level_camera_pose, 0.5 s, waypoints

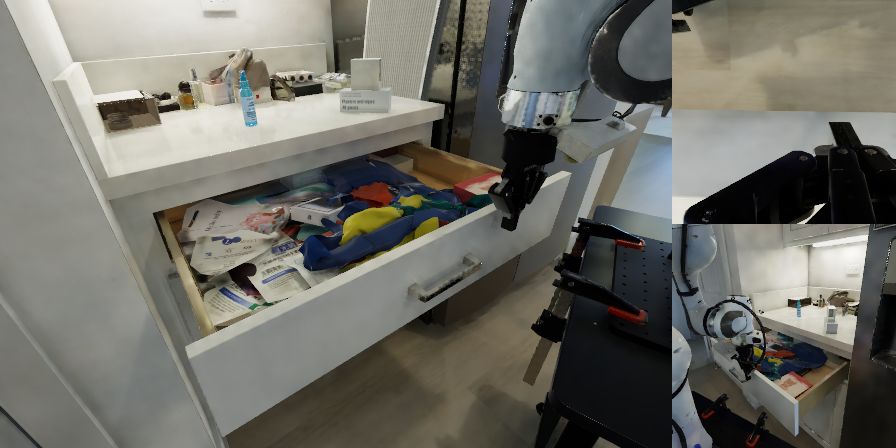R 285 298 483, 1 100 -1, -83 0 -56, 0. Camera 194, -3 51 86, 100 5 0
R571574371501600499417500444000

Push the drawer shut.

R567576377500600501417500445000
